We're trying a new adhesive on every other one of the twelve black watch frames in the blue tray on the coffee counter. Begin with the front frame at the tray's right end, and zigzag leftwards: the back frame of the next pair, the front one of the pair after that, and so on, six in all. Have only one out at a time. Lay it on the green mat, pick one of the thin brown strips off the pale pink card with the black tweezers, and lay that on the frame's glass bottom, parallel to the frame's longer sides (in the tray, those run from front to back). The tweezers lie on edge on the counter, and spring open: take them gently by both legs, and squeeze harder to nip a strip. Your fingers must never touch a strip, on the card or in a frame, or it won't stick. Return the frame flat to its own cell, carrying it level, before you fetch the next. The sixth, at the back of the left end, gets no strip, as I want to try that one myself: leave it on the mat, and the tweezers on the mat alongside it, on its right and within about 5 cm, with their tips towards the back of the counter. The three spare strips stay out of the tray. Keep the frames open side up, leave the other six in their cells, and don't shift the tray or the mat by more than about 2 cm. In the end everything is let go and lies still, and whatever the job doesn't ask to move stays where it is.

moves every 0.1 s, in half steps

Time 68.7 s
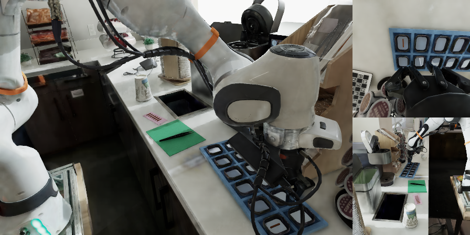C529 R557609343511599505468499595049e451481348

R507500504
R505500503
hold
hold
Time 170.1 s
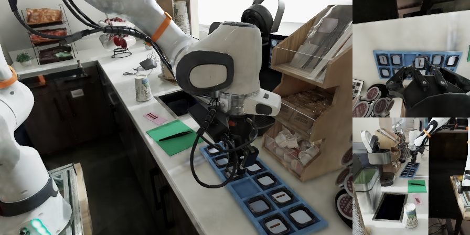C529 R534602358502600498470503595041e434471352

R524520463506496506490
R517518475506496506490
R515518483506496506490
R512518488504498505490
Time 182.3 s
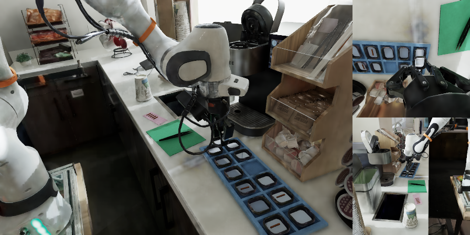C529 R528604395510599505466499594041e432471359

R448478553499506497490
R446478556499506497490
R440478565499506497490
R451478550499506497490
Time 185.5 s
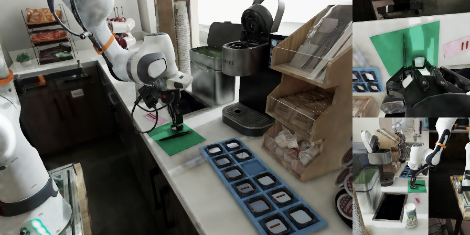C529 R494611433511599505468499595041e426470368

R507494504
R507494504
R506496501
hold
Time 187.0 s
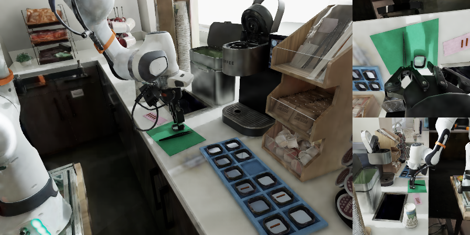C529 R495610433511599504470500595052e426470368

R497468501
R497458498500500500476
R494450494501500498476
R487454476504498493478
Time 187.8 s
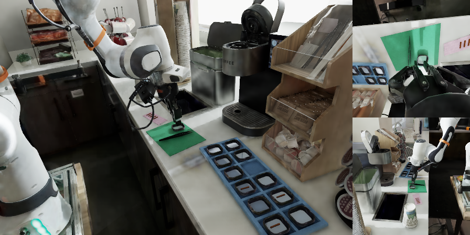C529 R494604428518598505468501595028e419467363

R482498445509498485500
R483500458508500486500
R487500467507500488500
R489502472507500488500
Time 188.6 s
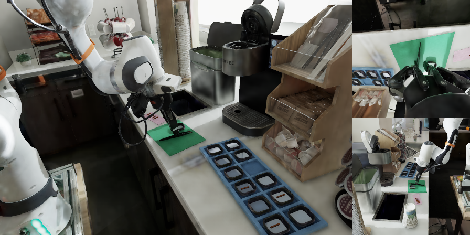C529 R492608419525596507468502595028e417466360

R494502490506500494500
R495502492508500495500
R495500497507500497500
R495498497507500497500
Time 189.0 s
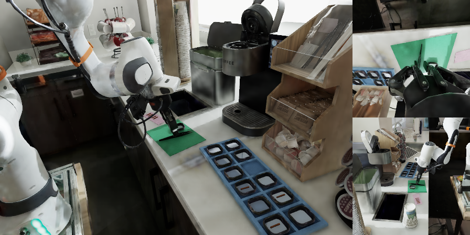C529 R492608419527596507468502595028e417466360

R494498499507500497500
R494498499507500497500
R495498497
R497498498
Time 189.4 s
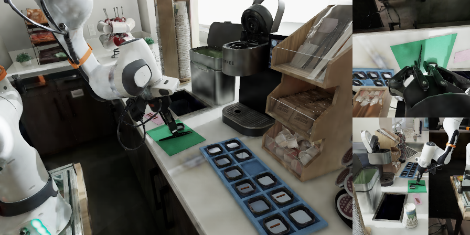C529 R491609418527596509468500595028e417466360

R498496499
R497496501
R499494502
R499496502
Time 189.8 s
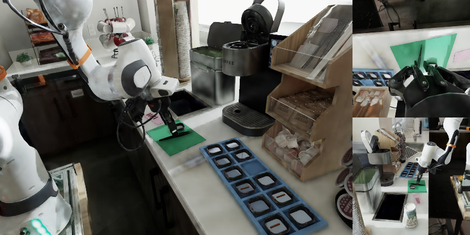C529 R491608419528596510468500595028e417466360

R500496500
hold
hold
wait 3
R500506500
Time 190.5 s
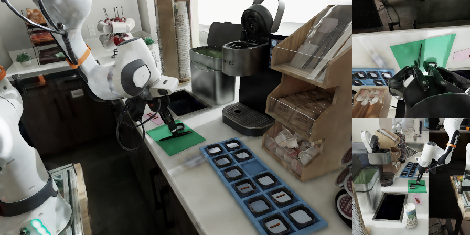C529 R491608419528595510468500595028e416465360

R500512500
R500516500
R502520501
R502522504
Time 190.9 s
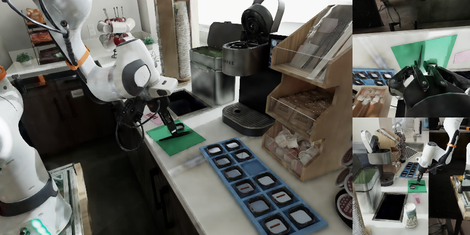C529 R491609418529595509468501595028e417466360

R504522505
R505520508
R507516509
R508512510
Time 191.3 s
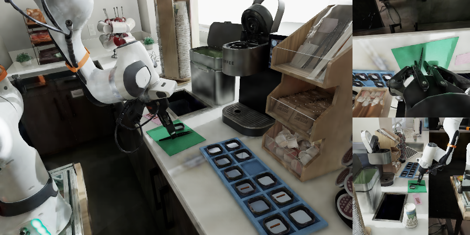C529 R490610417529595508468501595028e417466360

R510510511
R510510511
R510510511
R510510511
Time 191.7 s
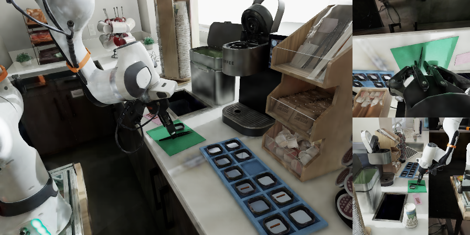C529 R490610418528595509468501595028e418466360

R508508507
R505506503
R503502502
hold
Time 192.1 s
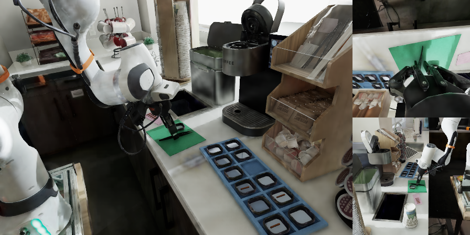C529 R491612418528596510468500595028e421467361

hold
R497496501
R496496500
R496496500
R496496500
R496496500
R496496500
R497496498
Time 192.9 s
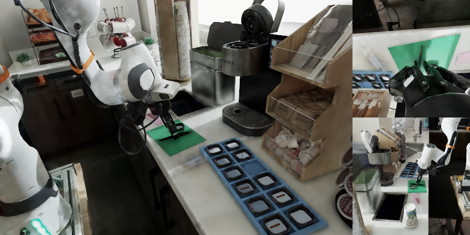C529 R491612419528596510467500595028e421467361

R499496497
R498498496
R498498496499502502481
R498500496499502502481
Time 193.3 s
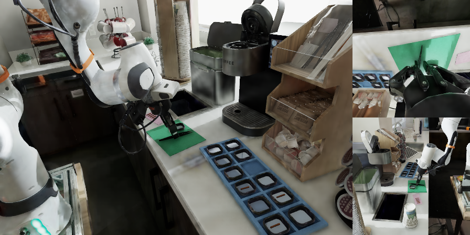C529 R491611419528595510468500595021e420467361

R498500496499502502483
R498500496499500502492
hold
hold
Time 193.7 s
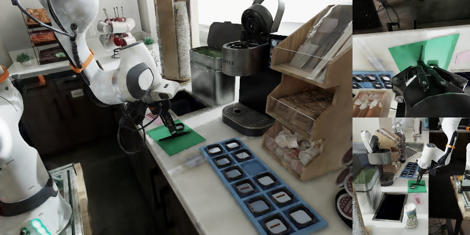C529 R491611419528596510469499595009e420467361

hold
hold
hold
hold
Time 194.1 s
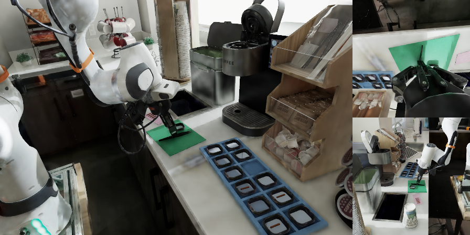C529 R491611419527596510468499595009e420466361

hold
R500476500
R500450500
R498434503
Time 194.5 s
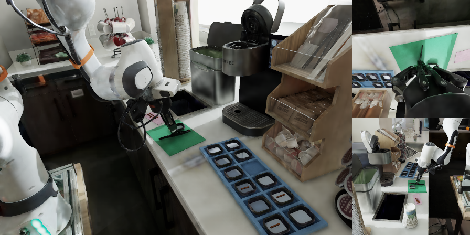C529 R491608419526596510468499595009e417466360

R493426503
R476440516498492503500
R463456527495488509500
R448474544494482515500
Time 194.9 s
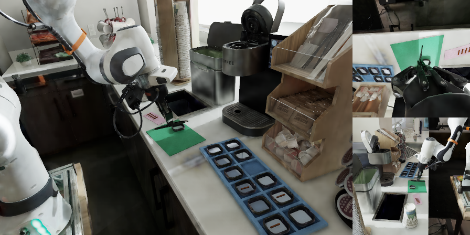C529 R488601421524597509466500594009e408464357

R445486558491478518500
R453494558494478518500
R455498564491478518500
R455500568490478520500
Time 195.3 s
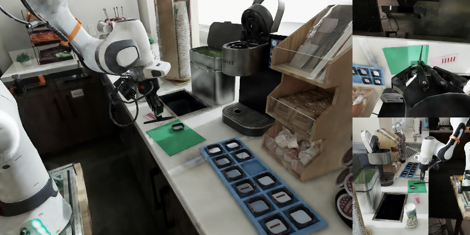C529 R478598428514599507455500589009e405464357

R450504575488476521500
R471506560492482516500
R472510562491482515500
R473514561491482515500
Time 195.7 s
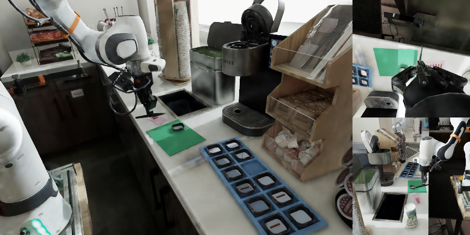C529 R468597437504600502444500583009e406464360

R472514562491484515500
R475516562491486515500
R482518554492488514500
R488520547493490512500
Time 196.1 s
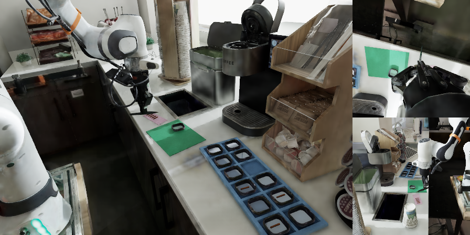C529 R461598444497600498437500578009e409465364

R498520538495494509500
R504522533496496507500
R507524527497496505500
R508524526497498505500
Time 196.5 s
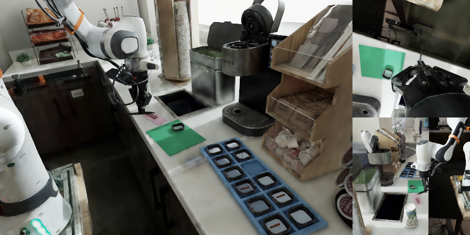C529 R458600447494600495435500576009e412466367

R510522522
R515524518
R517526515
R518522513
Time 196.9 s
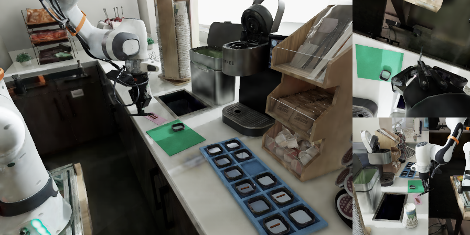C529 R457602448493600494434499575009e413467368

R520522514
R521520515
R521518515
R521516515
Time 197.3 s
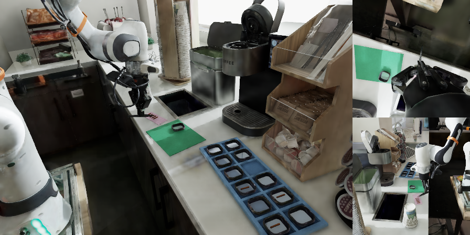C529 R457603447492599494434499575009e414467369

R523514516
R523514516
R523514516
R522514513
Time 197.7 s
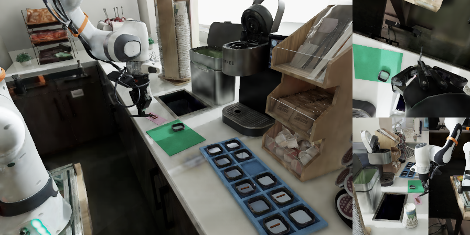C529 R457603449492599494434499575009e415467370

R520512510
R517508503
R510502499
R505498496
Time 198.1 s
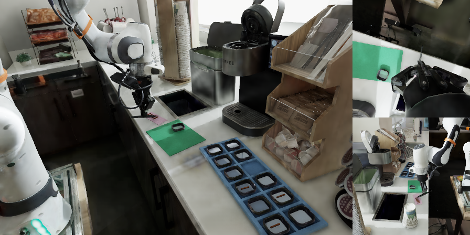C529 R459605450492600495434499575009e417468371

R501496498
R499496497
R498496496
R497496498
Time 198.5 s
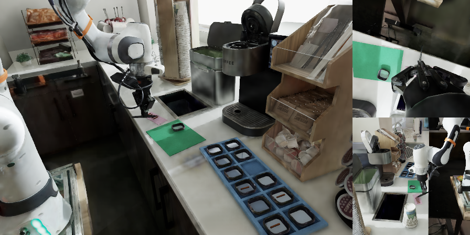C529 R460605450493600495435499576009e417468371

R497496498
R497496498
R497496498
R497496498
R497496498
R495498497
R496500495
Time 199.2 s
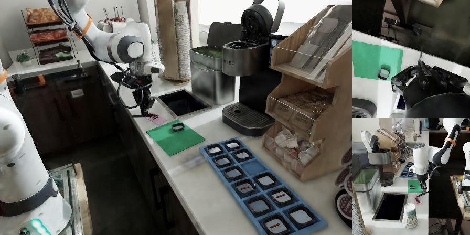C529 R460604450493600495435499576009e417468371

R496502495
R498502496
hold
hold
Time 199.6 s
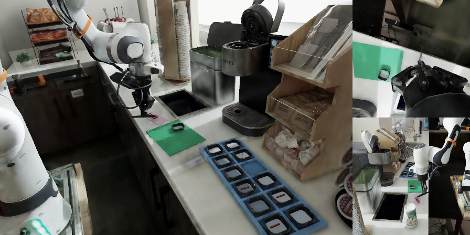C529 R459605449493600494435499576009e417468371

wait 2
R502502501
R502506501
R502508501
R502510501
R502510504
R502512504
R504510505
R504510505
R504510505
R504510505
R504510505
R502508504
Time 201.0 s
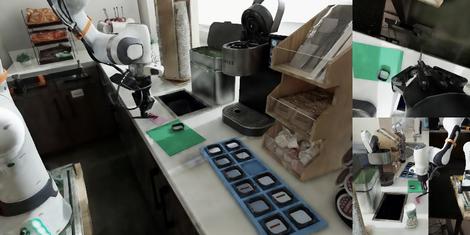C529 R459606449493600495435499576009e417468371

R502506504
R502502504
R503500502
R503498502
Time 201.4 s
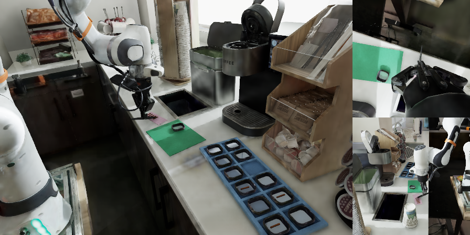C529 R459606449493600495435499576009e417468372

R503498502
R503498502
hold
hold
hold
